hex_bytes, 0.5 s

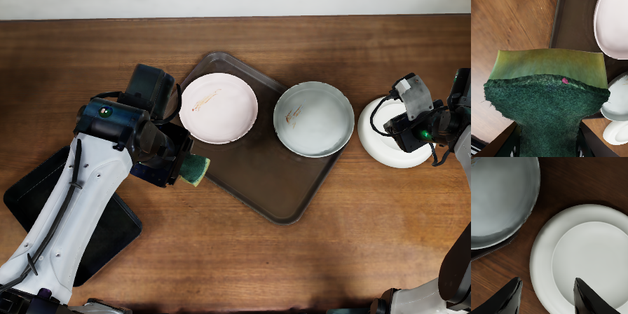R 335 794 379, -22 85 47, 87 -4 48, 37. L -93 717 264, 27 96 13, 39 -23 89, 38. Camera 921, 1 93 36, 100 -1 0

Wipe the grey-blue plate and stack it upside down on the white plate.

8DC69687B8AE5A3E27ADA8008008008008008009DB
